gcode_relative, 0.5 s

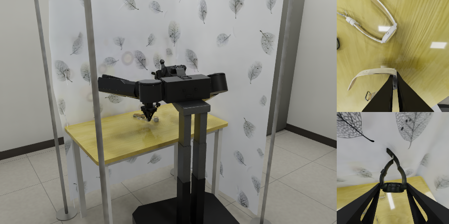R 718 -75 278, 88 8 -48, 8 -100 -1, 57. L 489 93 44, -2 2 -100, -89 -45 0, 7. Base. Camera -1331 666 794, 87 -34 -34, -37 -93 0

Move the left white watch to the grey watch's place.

T1 G91 G1 X0.0 Y0.0 Z0.0 A0.0 B0.0 C0.0 S36.7
T2 G91 G1 X0.6 Y0.2 Z7.1 A-0.3 B-0.3 C0.1 S0.0
